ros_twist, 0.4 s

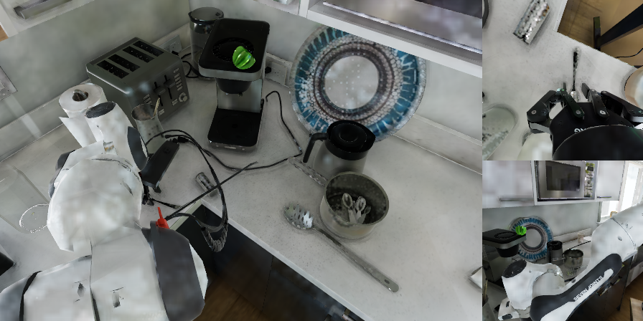R 564 293 23, -1 -14 -99, -99 12 0, 43. Camera 119 -63 823, 62 12 -78, 18 -98 0

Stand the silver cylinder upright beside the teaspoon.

twist: {linear: {x: 0.076, y: -0.078, z: 0.081}, angular: {x: -0.26, y: -0.03, z: -0.49}}
gripper: {position: 0.064}
